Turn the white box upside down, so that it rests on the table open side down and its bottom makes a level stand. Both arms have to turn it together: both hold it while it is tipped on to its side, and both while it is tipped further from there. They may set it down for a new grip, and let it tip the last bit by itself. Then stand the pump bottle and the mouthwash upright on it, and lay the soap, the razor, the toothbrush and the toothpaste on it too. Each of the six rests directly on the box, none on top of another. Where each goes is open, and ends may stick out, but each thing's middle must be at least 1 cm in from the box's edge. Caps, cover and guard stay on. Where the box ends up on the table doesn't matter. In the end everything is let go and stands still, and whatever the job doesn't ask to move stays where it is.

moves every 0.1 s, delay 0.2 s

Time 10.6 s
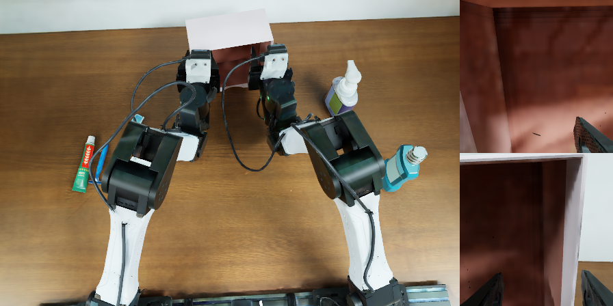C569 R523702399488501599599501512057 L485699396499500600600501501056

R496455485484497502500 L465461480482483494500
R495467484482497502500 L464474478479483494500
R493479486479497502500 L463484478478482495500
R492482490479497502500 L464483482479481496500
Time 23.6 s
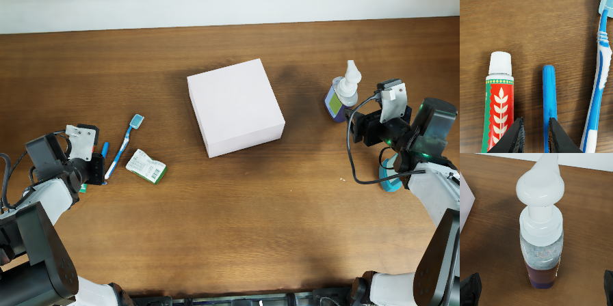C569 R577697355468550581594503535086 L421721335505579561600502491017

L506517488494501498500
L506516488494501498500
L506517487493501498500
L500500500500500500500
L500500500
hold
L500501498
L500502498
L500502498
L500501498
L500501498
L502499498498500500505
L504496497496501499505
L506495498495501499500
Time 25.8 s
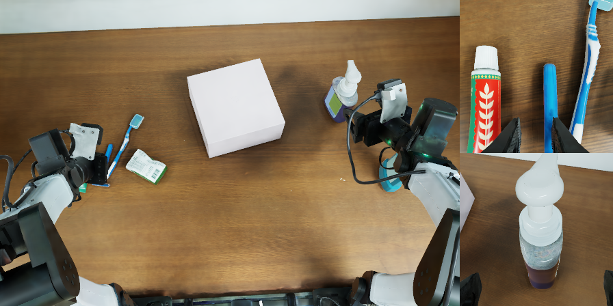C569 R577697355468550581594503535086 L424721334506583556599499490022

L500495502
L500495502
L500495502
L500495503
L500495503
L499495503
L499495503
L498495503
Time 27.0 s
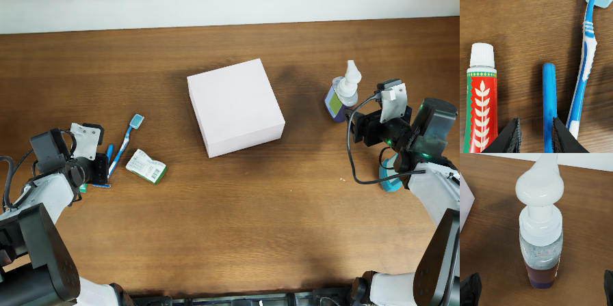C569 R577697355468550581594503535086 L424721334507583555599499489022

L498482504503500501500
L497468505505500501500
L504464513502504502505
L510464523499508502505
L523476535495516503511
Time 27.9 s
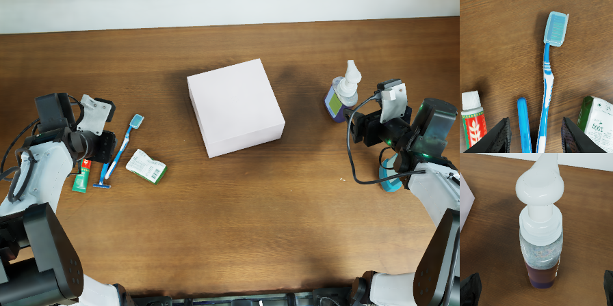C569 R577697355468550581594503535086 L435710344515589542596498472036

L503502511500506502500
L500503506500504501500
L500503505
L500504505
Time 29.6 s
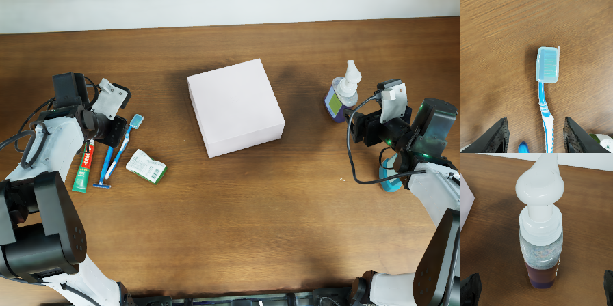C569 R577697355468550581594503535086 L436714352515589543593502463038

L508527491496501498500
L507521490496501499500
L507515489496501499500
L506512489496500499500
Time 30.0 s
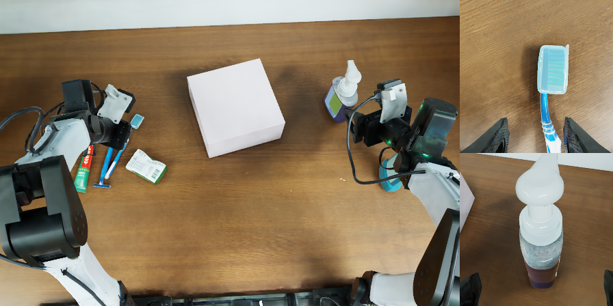C569 R577697355468550581594503535086 L437722354516589542592501462038

L505511488496500499500
L504511488496500499500
L504511488496500499500
L504511488496500499500
L504508491497500499500
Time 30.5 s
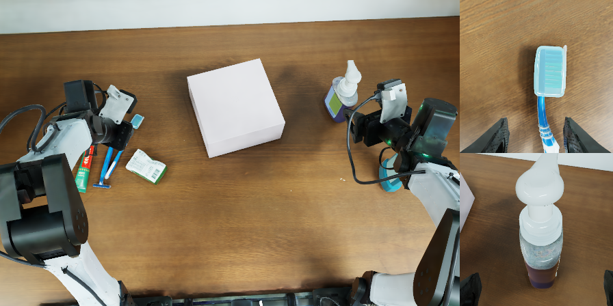C569 R577697355468550581594503535086 L437723353516590541592501462038

L502505495
L501502498
hold
hold
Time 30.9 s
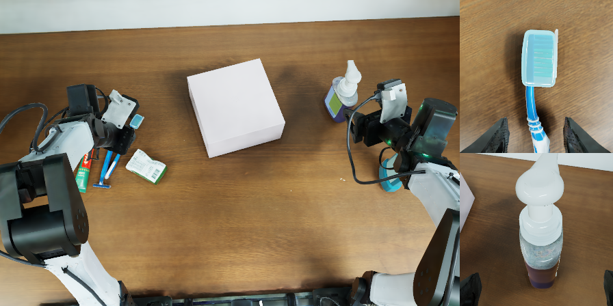C569 R577697355468550581594503535086 L438725351517591539592499461038

hold
L499500495500500500491
L498501490500500500491
L498499490500500500486
L496500490500499500490
L495499491499499501476
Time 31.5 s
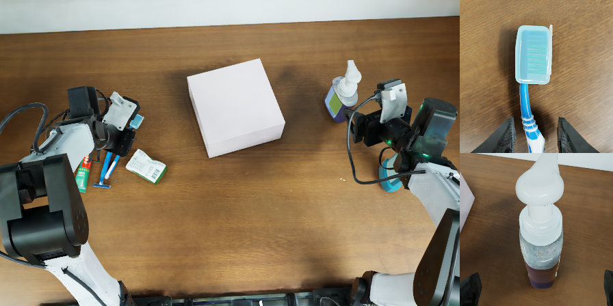C569 R577697355468550581594503535086 L439726350519590539592498461024

L494499492498499503480
L492499494498499504489
L491500494498498504489
L491475498505498504489
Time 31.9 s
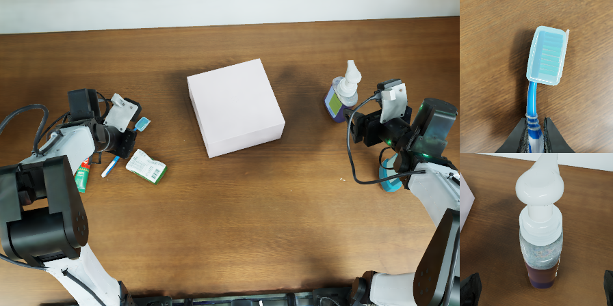C569 R577697355468550581594503535086 L441726350521589540591496460011

L490451502512498503490
L493431505516498501490
L498419509518498499490
L514426508510493497490
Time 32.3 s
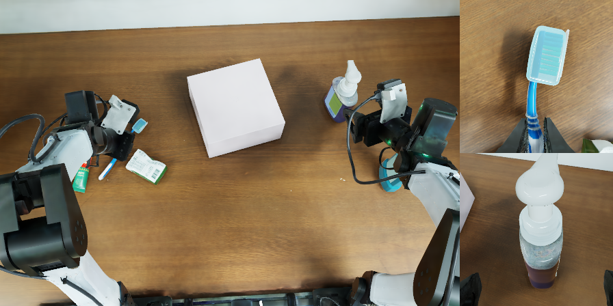C569 R577697355468550581594503535086 L439718348518588544592501462011

L528434511504487495490
L548449523500479496490
L562460531499472497490
L569468533499467498490
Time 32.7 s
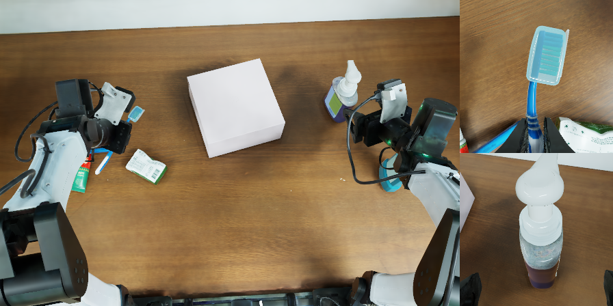C569 R577697355468550581594503535086 L444704347517588545594500466011

L567479534499462499490
L563484532499460499490
L559482532501460500490
L547480531503462499490
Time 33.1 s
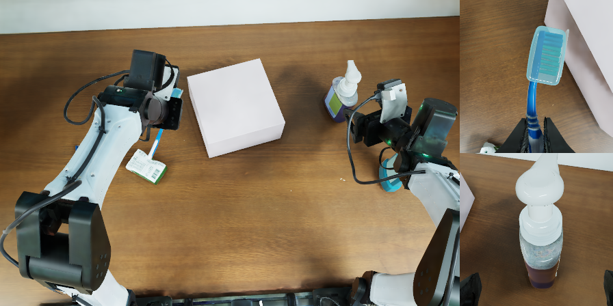C569 R577697355468550581594503535086 L474697354504592540600499491011

L538480529505466499490
L519491524506473498490
L508500520507481498490
L499508514506487499490
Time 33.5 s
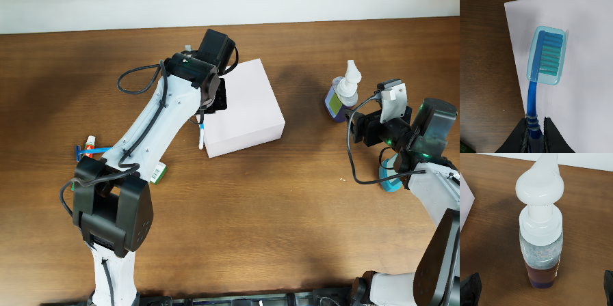C569 R577697355468550581594503535086 L489695360491593536598502519011

L498511513506492499490
L496515509504495500490
L494519504501496501490
L496511505501497500490
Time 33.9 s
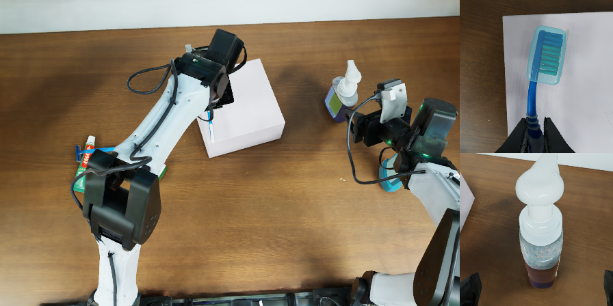C569 R577697355468550581594503535086 L489699362489591539596500527011

L497505505502497500490
L498503506502497500490
L498502506502497500490
L498501506502497500490
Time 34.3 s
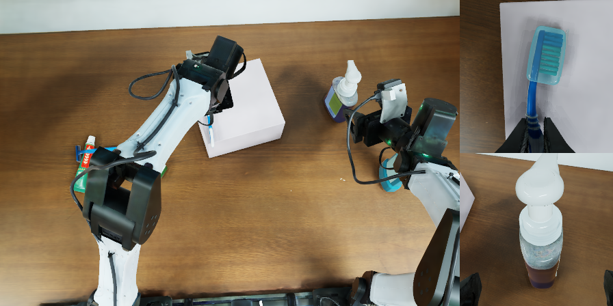C569 R577697355468550581594503535086 L488702362489591539596500527011

L498500506502497500490
L498501505
L498500505
L498500504
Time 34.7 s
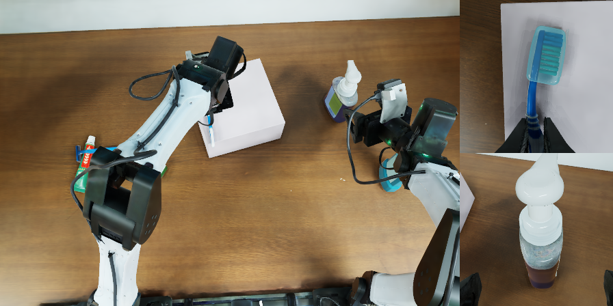C569 R577697355468550581594503535086 L488702362488591539596500529011

L499499503
L499499503
L499499502
L500499502
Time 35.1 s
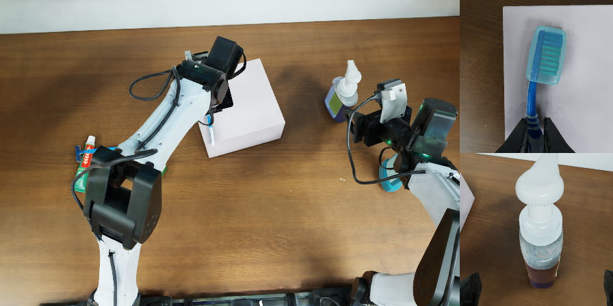C569 R577697355468550581594503535086 L488702363487591540595500530011

hold
hold
hold
hold
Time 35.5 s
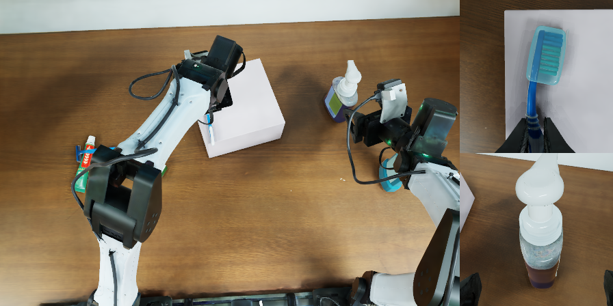C569 R577697355468550581594503535086 L488702364487591540595500530011

L501496500500501500514
L501494500500501500512
L501488499502501499509
L501482499503501498500
L500457498509501496500
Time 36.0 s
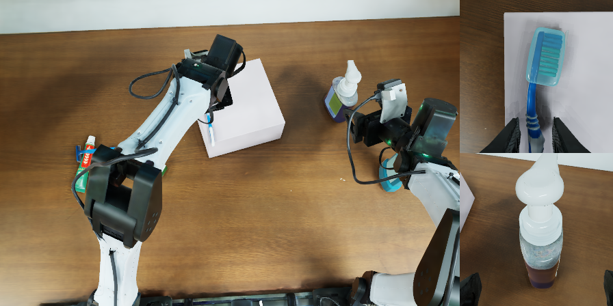C569 R577697355468550581594503535086 L488702364487591540595500530023

L500431497514501493500
L498410494519501491500
L497401491521500490500
L489430483516496493526
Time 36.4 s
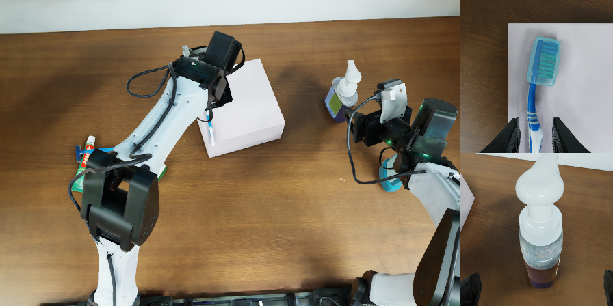C569 R577697355468550581594503535086 L488691364490588547595494530023

L483463477510491497526
L476493471503486500538
L473506469501483501526
L463505459501475501529
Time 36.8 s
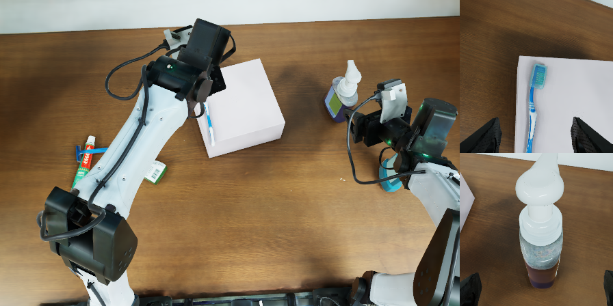C569 R577697355468550581594503535086 L484676360490582557592486535063

L453499449502469501518
L446505443502463502508
L443515443502461503500
L448541450499464505500
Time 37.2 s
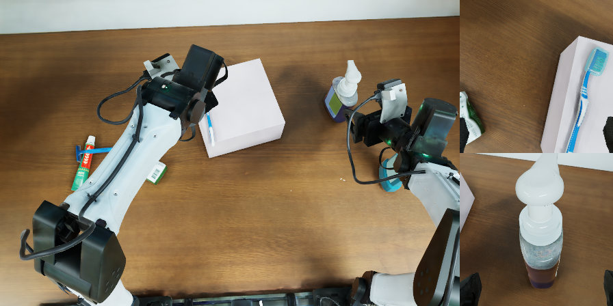C569 R577697355468550581594503535086 L471682345473584548580492560091

L454560456497468506500
L467556468498476505500
L476547478500483503500
L484541487501490502500
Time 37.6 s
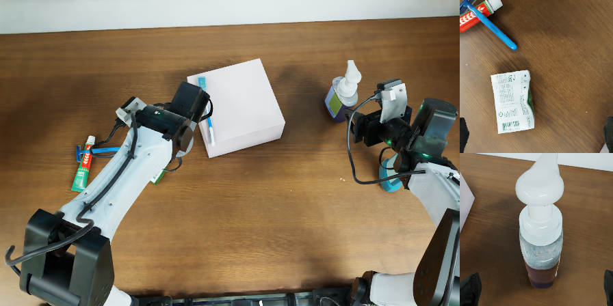C569 R577697355468550581594503535086 L458697332456584532559500581091

L487540490500494502500
L490539492499497503500
L492539491498499503500
L492533491498500503500
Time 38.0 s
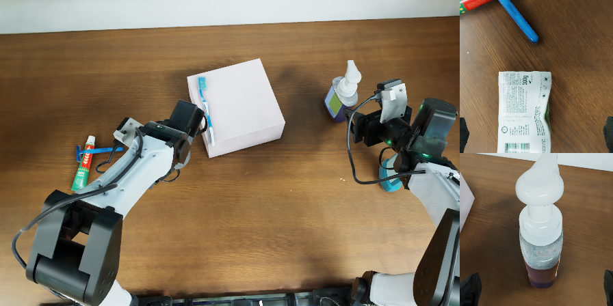C569 R577697355468550581594503535086 L453712331452583529548497588091

L492528491497500502500
L493519491497500502500
L495514491497501502500
L496509491498502502500
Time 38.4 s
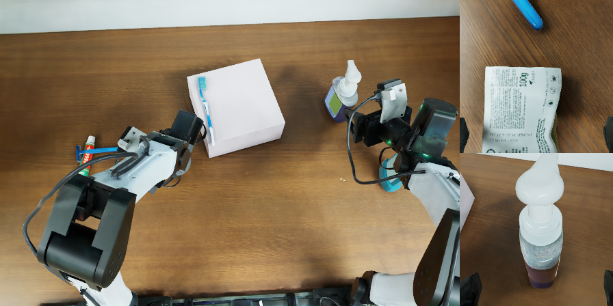C569 R577697355468550581594503535086 L452721331451582528547498588091

L496506491498502502500
L496504491497501502500
L496503491497501502500
L497503492498501502500
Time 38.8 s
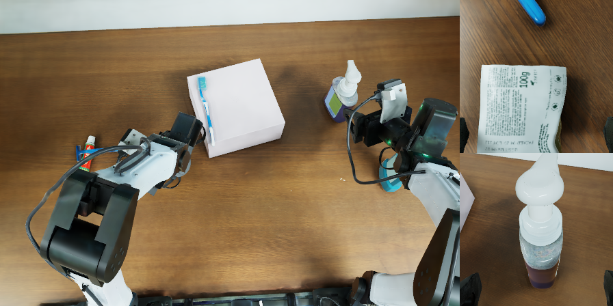C569 R577697355468550581594503535086 L452723331451582528547497588091

L497502492498502502500
L497502492498502502500
L499500496
L500498500
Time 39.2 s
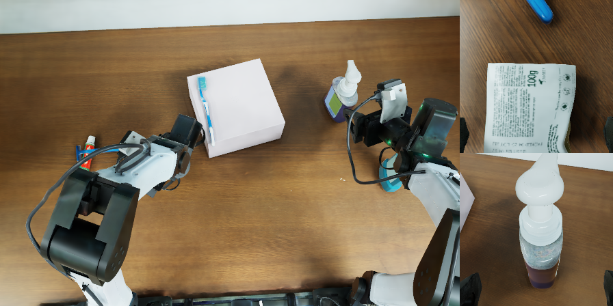C569 R577697355468550581594503535086 L451724329450582526547500588091

L501497501
L501497501
L501497501
L501497501
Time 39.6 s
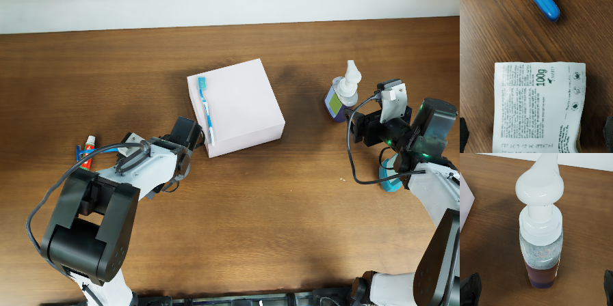C569 R577697355468550581594503535086 L451725328449582526548502588091

L501497501
L501497501
L501497501
L501498501
hold
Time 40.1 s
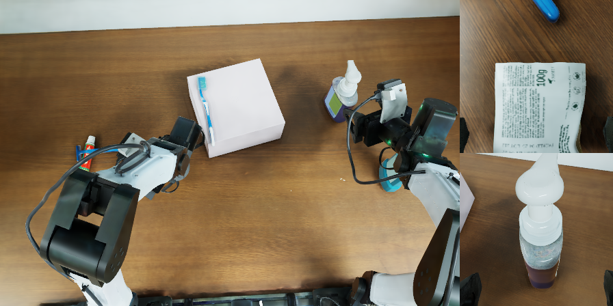C569 R577697355468550581594503535086 L451724328450582527548501588091

hold
hold
R496505507500502500500 L500500500500499500460
R493509514499504500500 L500499500500499500460
R489520524498506500500 L500500501500499500460
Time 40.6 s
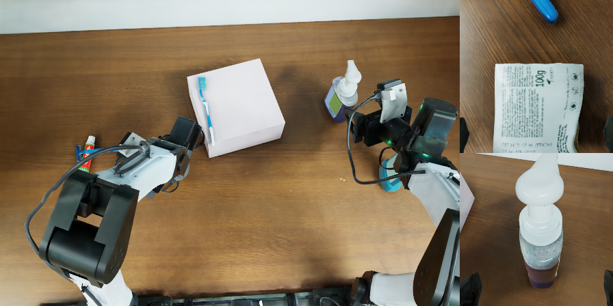C569 R578696356469549581594502535086 L451724328450582527548501588070

R485530531496506501500 L500500501500499500460
R488529534496506501500 L501481503504499501460
R491522535498505501500 L502462507509499502460
R494513531500504500500 L506447512510501506460
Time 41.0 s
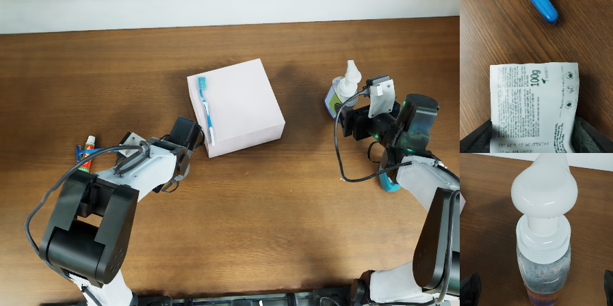C569 R573704363472551581595502532086 L451724328449582526548501588051

R495510525 L511441518509503509490
R495506518 L524441529506508508490
R495504514 L533440538503512504490
R495502510 L545441549502517501490
